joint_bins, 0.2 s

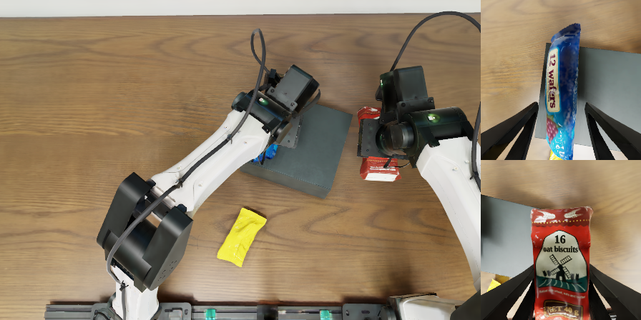R joints 9 86 70 -55 5 14, 330 -217 163, 32 -5 -95, -10 -99 2, 54. L joints -39 113 92 -48 -11 -23, 382 -12 124, 39 -6 -92, -21 -98 -2, 66. Camera 32 31 899, 34 2 -94, 1 -100 -2

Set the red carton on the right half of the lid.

139 129 130 131 138 158 133 134 116 132 112 131 134 186
